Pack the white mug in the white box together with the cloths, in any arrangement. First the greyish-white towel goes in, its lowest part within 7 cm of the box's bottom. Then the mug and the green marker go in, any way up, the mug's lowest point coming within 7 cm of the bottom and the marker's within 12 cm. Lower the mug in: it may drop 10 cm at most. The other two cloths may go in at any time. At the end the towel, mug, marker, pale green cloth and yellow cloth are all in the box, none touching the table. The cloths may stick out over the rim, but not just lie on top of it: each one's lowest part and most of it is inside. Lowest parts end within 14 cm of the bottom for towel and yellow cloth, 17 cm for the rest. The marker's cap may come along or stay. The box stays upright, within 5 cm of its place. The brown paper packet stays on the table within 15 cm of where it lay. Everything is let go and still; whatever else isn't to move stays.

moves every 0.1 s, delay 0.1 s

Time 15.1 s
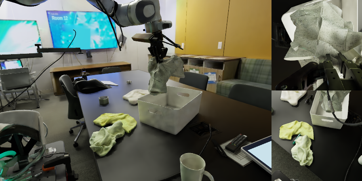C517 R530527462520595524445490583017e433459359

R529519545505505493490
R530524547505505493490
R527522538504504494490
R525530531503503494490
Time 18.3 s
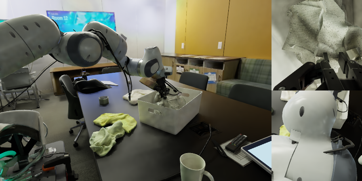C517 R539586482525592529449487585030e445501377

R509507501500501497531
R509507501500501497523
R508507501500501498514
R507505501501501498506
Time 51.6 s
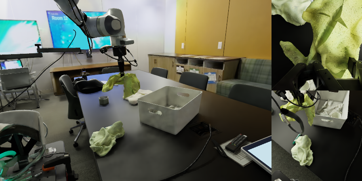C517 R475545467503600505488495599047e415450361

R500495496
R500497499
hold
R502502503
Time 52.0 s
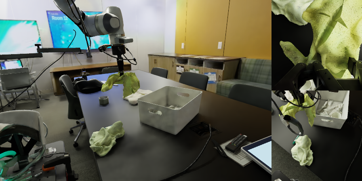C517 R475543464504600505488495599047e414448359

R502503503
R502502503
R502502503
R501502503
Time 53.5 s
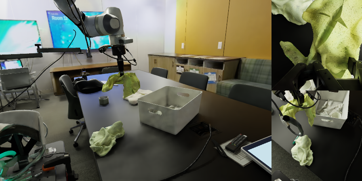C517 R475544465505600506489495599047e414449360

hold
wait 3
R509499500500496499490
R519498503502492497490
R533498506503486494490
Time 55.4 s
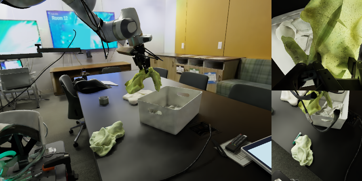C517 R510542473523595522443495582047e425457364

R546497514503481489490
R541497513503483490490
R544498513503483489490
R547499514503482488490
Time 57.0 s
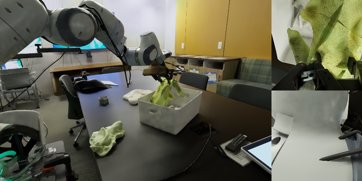C517 R543566483536586536416514552047e444487373

R512532508503498498490
R512531508503498498490
R512530508503498498490
R511527508503499498490
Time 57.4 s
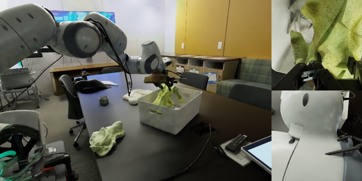C517 R545577484536586536415514552047e445495374

R511520508503499498490
R510516507503499498490
R509511506503499498490
R509509505503499498490
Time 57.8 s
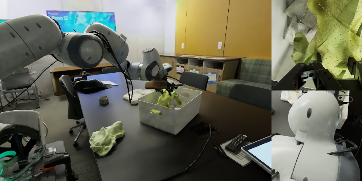C517 R545583485536586536415514552047e446502376

R509507505502499498490
R508506504502499498490
R508506504502498498490
R508507503
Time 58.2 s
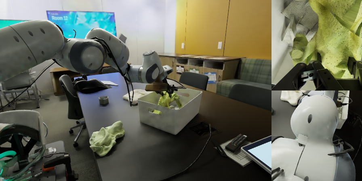C517 R546587486536586537416514552047e446506376

R508506502
R507503501502499499536
R506500501502499499536
R505498501502499499536
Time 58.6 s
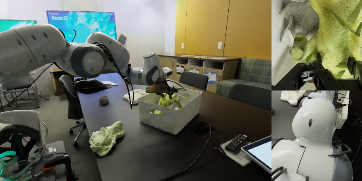C517 R547589487537585537415514551054e446509376

R505497501502499499529
R505497500502499499520
R504498500501499500512
R504499499
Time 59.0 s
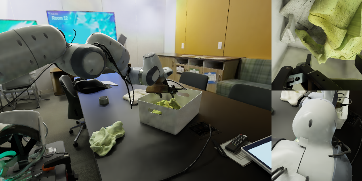C517 R547589487537585538415515551081e447510376

R503500499
hold
hold
hold
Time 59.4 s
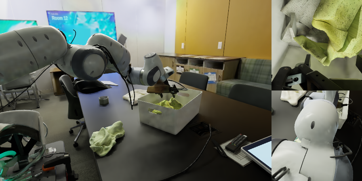C517 R548588487537584538415514551082e447511376

R498500501
hold
hold
hold
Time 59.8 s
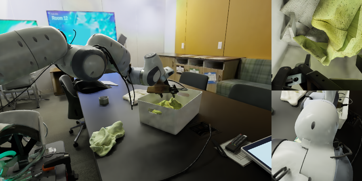C517 R548588487537584539415514551082e447511376

hold
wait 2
R496488497
R494475495
R488454490
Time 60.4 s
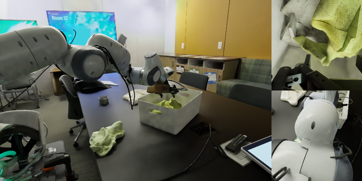C517 R548587487537584539415514551082e447508376

R482437484
R468433473498501502500
R456435463497502504500
R447456455496503506500
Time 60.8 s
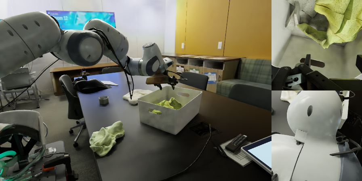C517 R545569487537584539414515550082e445494374

R442475450495503507500
R440491449495504508500
R452499457496504506500
R453502459497504506500
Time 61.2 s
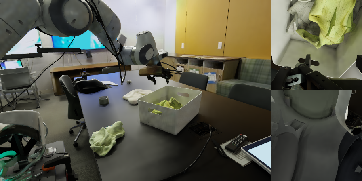C517 R533563478532588534414512550082e440475369

R452502461497504505500
R448502460496504506500
R457499467498504504500
R456498466497504504500
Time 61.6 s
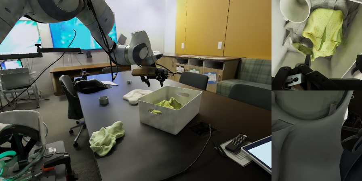C517 R523565471528591530414510550082e435466365

R455498463497505505500
R451500460496505505500
R459499465497505504500
R457498464497505505500
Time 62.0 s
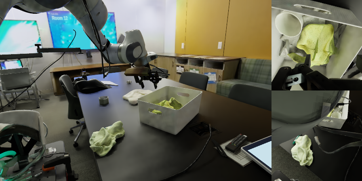C517 R514566466525593527414508551082e432460362

R455498462496505505500
R450500459496505506500
R458499464496504505500
R456499463496505505505
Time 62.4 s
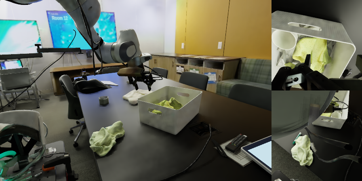C517 R503567459521595523415506552082e427454359

R454499462496505505505
R449500459495505506505
R457498465496505504500
R457500464496505504500
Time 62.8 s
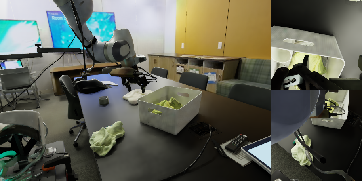C517 R493568452517597518415505553088e422450355

R455504463496505505500
R451508460496505505500
R460506466497505504500
R461509466497505504500
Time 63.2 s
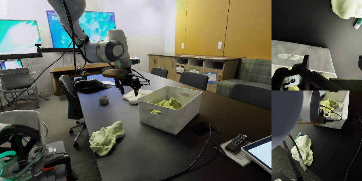C517 R485570446513598514416504554088e419447353

R461513466497505504500
R457519465496505504500
R465514470497504503500
R466517472497504503500
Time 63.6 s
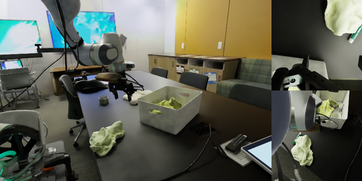C517 R474576439509599509417502555088e417445351

R467520472498505502500
R465526471498505503500
R471520475499505501500
R471523476499504501500
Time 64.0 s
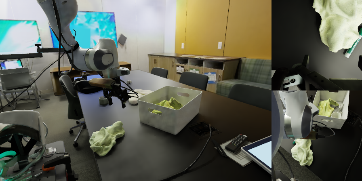C517 R468582434506600505417502556088e416445351

R470525477499504501500
R469529476499504502500
R474525479499504501500
R477523481499504501500
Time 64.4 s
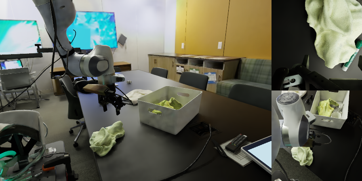C517 R459590429502600502418501557088e416445353

R480520483500504500500
R481518484500504500500
R483516485500504500500
R485513486500504500500
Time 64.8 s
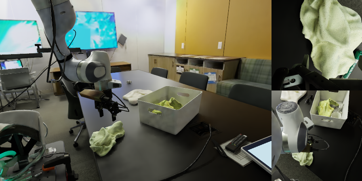C517 R455595426501600500418500558088e416446354

R487510487500503499500
R489509488501503499500
R489508488501503499500
R489508488501503499500
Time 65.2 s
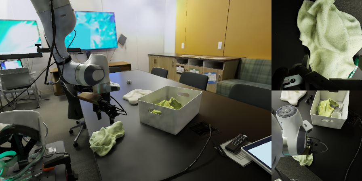C517 R453598425499600499419500558088e417447355

R489508488500503499500
R490506490501503499500
R492504491501503499500
R494502492501503498500
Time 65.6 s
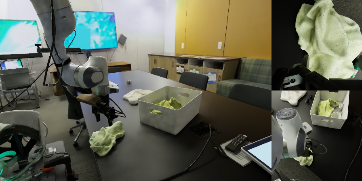C517 R451600424499600499419500558088e417448356

R495501492501503498500
R495500492501503498500
R496500492501503498500
R497500492
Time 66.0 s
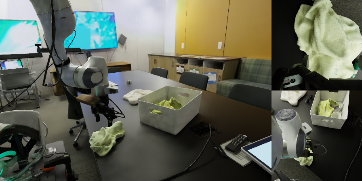C517 R451601424499600499420499560088e417448356

R498498493
R500497495
R501495497
R501495498
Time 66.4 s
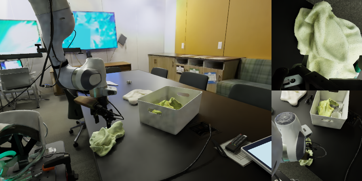C517 R450601422500600500421500561088e417448356

R501497499
hold
hold
hold
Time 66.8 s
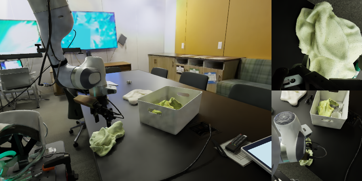C517 R450600422501600500421500561088e416447355

hold
R500509501
R501516502
R501529503500499501500
R502541505
R503544507
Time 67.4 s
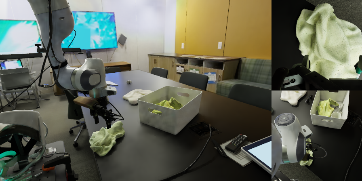C517 R450604420500600499420501560088e417449357

R504542508
R505537510
R505533511
R505528510
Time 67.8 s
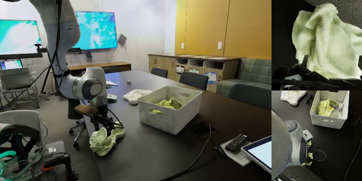C517 R449613420500600499420500560088e421454362

R505524510
R505518509
R505513509
R505510509500500500460
